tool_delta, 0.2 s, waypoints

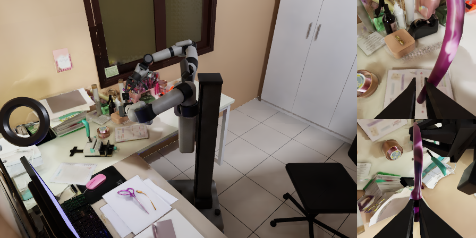R -334 809 1499, -57 67 -48, 8 -53 -84, 6. L -324 920 1430, -15 59 79, 98 0 19, 12. Base. Camera 1111, 0 56 83, 100 0 0

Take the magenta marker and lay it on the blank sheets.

R504499499501501501526 L498500501500500500496 B500500500
